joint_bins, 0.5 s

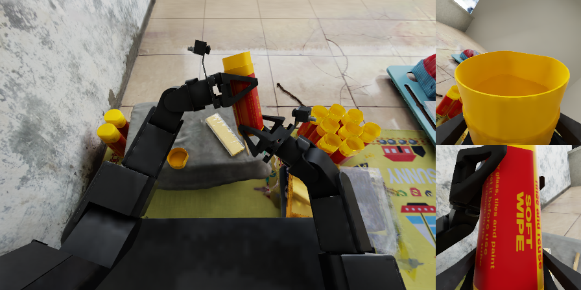R joints 3 4 0 -97 -37 46 24, 498 -57 391, 64 77 6, 74 -58 -34, 65. L joints 23 -5 -21 79 78 -37 -49, 559 -49 465, 19 -97 13, -77 -7 63, 63. Torso joints 320. Base. Camera 219 23 775, 49 0 -87, -1 -100 0

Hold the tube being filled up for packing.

128 128 128 128 127 128 128 219 128 130 128 128 128 128 128 102 128 128 128 128
